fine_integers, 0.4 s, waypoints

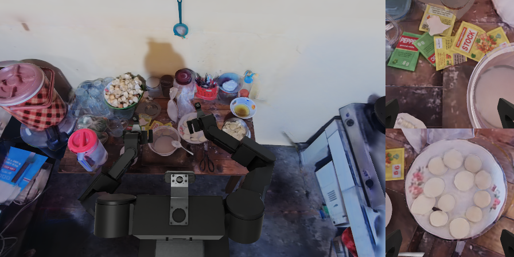R 516 -77 168, 44 18 -88, 35 -94 -1, 99. L 455 230 157, 59 0 -81, 2 -100 2, 99. Camera -131 -30 1219, 51 -1 -86, 1 -100 1
51624,-7704,16839,-29062,-5279,-7319,9933,45523,22989,15718,29765,418,9747,9924

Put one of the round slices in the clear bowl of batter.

51989,-8270,17010,-29189,-5267,-7326,9933,45423,23067,15497,29765,418,9747,9924
